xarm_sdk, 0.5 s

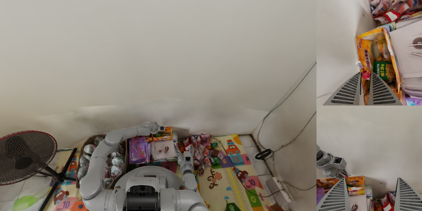R 409 -247 551, 93 -1 -36, -1 -100 1, 119. L 677 -65 346, 46 -21 -86, -87 10 -48, 21. Camera -125 -64 1653, 64 0 -77, 0 -100 0
right.set_servo_cartesian([408.7, -247.3, 551.1, 179.1, -69.0, 0.3])
right.set_gripper_position(841)
left.set_servo_cartesian([676.6, -65.0, 345.7, -150.8, -8.0, -101.1])
left.set_gripper_position(147)

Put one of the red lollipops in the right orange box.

left.set_servo_cartesian([684.6, -73.8, 295.1, -150.1, -8.3, -102.5])
left.set_gripper_position(63)
